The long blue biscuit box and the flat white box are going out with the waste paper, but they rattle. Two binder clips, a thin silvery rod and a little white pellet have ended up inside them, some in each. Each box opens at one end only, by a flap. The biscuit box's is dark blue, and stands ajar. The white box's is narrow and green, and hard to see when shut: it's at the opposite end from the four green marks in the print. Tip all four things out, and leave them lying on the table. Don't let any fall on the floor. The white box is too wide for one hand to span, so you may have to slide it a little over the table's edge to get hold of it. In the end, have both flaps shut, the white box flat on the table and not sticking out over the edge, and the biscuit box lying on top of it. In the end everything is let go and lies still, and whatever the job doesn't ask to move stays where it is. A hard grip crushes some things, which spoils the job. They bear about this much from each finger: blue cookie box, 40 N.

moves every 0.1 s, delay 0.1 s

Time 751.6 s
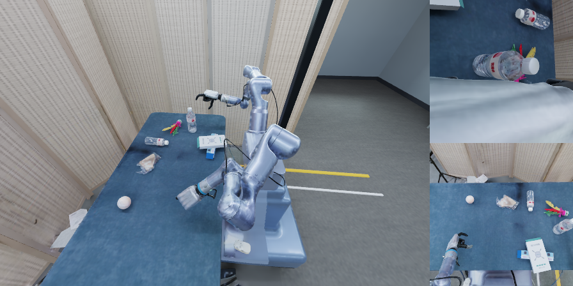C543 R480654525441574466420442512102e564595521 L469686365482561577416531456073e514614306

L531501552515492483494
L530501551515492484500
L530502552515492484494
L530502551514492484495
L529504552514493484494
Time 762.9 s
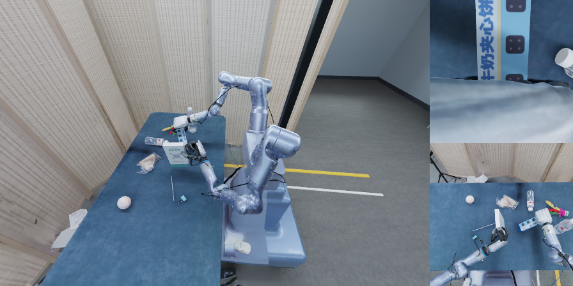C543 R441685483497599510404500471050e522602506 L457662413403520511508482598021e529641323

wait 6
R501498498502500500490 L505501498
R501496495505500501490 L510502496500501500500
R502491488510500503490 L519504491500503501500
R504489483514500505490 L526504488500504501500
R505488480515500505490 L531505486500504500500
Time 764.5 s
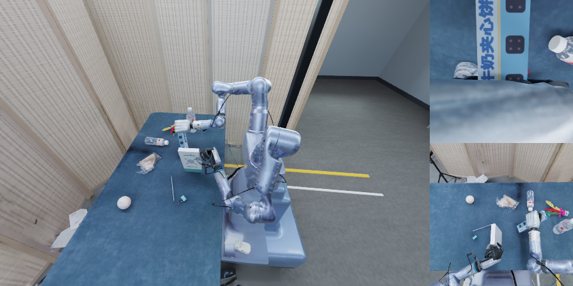C543 R444675472485584551404500471050e511611490 L479666405404519521518482597021e537639315

R504487483517500506490 L522503490501503500500
R504487485517500506490 L515503493500502500500
R503488487517500505490 L507501496
R502488490517500506490 L502501498
R503488491517500506490
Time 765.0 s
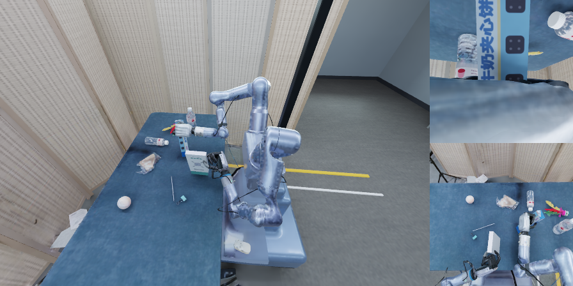C543 R446668466478561576404500471050e507619474 L487667401405519525522481596021e540637312

R503487491517499505490
R502488491516499505490
R501489492516500505490
R501492493512500504490
R501495495507499503490
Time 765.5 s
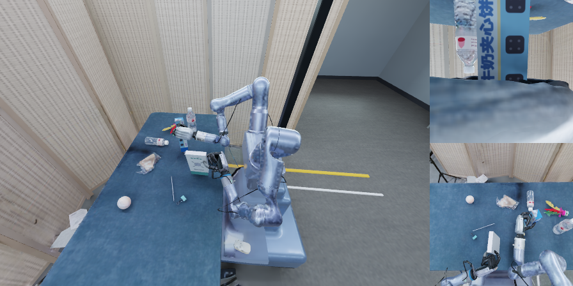C543 R447661462473534590404500471050e508623465 L487667401405518525522481596021e540637312

R501497497503499501490
R500499498 Le495499501
Le495499501
hold
hold
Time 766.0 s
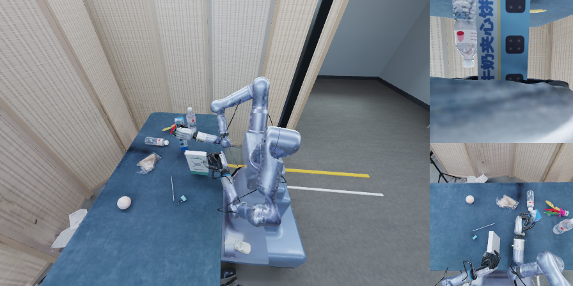C543 R447661462472530591404500471050e508624463 L487667401405518525522481596021e539637312

hold
hold
hold
hold
hold
R495501506503500501490 L500505499
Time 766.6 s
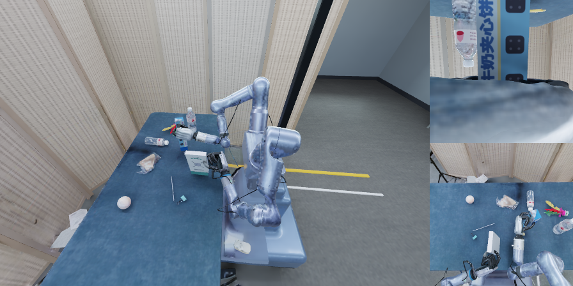C543 R447661461472530591404500470050e508624463 L487667401405518525522481596021e539637312

R489502512505500502490 L500511497500500501500
R479506523510501503490 L500515492
R471509531513500503490 L499515487499501501500
R474511527512500502490 L498511486496501501500
R479511518510500502490 L499508488494500501500
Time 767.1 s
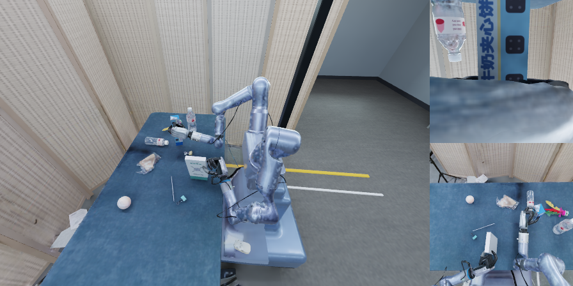C543 R437662472471514595404499471050e510627464 L487673396405517525522484596021e538639314

R491512498505499501490 L500508497488500501500
R502512484 L501511507483500501500
R506512478497499498490 L502513511482500501500
R505510482494500498490 L502514511483500501500
R502511495489501497490 L501510506489500500500
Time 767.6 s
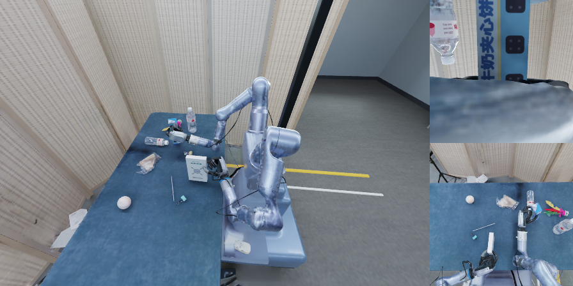C543 R434667469471510595404500470050e515633460 L487676398404519521523506597021e538633307

R500512504485500496490 L500508502494500500500
R498509511485501496490 L499506500
R498509512486501496490 L499505499
R499510508491500497490 L499505499
R500510504495500498490 L499504499
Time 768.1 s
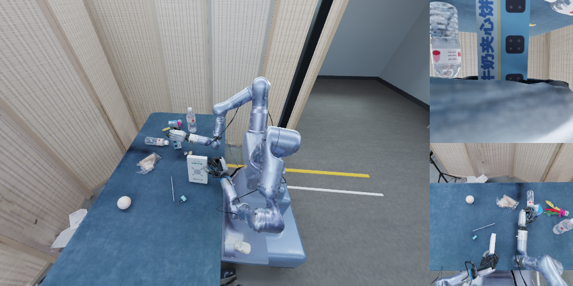C543 R434673471472534590404500471050e512629463 L487678399404519520523513596021e538631305

R500508500 L499499503496499500500
R501506499 L500493506494499500500
R501505499 L501487505489501502500
R501505498 L503485504485502504500
R498489508492500496490 L504495495482504506500
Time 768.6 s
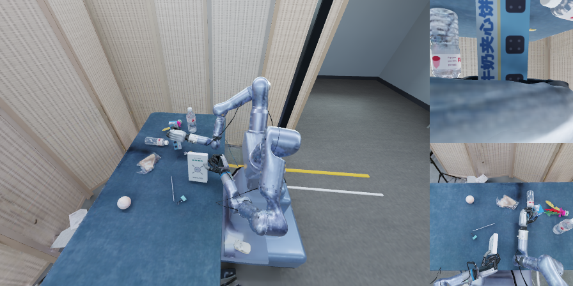C543 R434674472473536589404499471050e511628465 L488675402404519519524525594021e538626301

R495472519484500494490 L506504486481507508500
R495474519490501498490 L506510480480509510500
R498488509 L507510480481510510500
R502504498 L509513480481510510500
R501502500 L510514480481510510500
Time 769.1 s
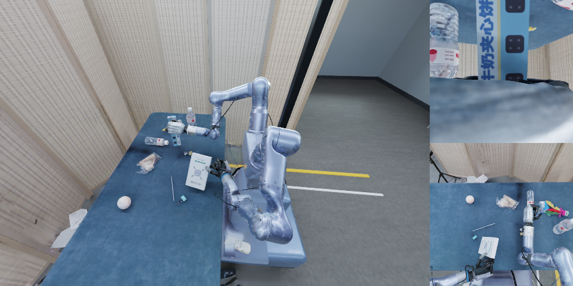C543 R432667476475549583404500471050e506617475 L491677394404511527529558576021e535614294

L511517480481509510500
L512519480481509510500
L513521480481509509500
L514521480480510510500
L518521481480510510500
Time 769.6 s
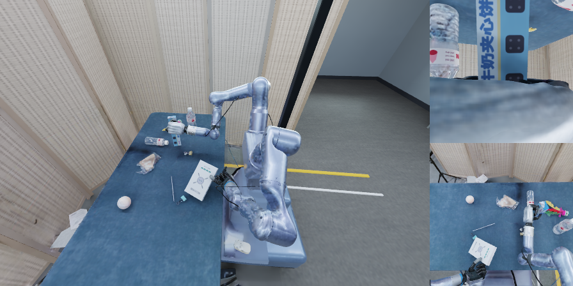C543 R432667476475550583404500471050e507617475 L498686384409505541526585547021e534606292

L522521482481509509500
L527522483481509509500
L530523484481509510500
L531522486482508509500
L530521487483507508500
